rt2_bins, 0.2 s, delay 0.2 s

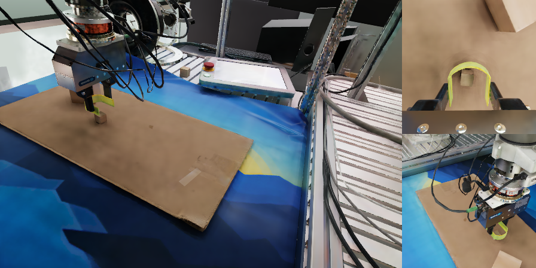R 544 98 63, 0 0 -100, 100 -5 0, 50. Camera 178 -288 354, 77 26 -58, 40 -91 12

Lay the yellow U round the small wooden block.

0 128 127 122 128 128 128 150
